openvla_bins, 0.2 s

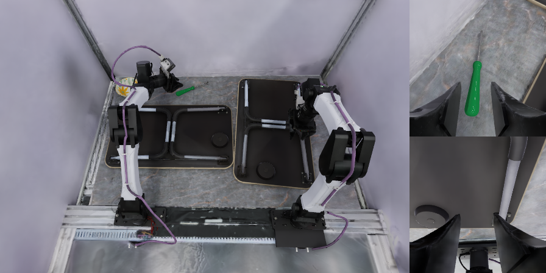R 384 -3 929, 3 41 91, 100 7 -7, 40. L -130 -271 1107, 80 -34 49, 55 73 -41, 36. Camera 944, -3 -47 -88

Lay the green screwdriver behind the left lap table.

128 128 128 128 128 128 117 123 136 110 121 109 111 104
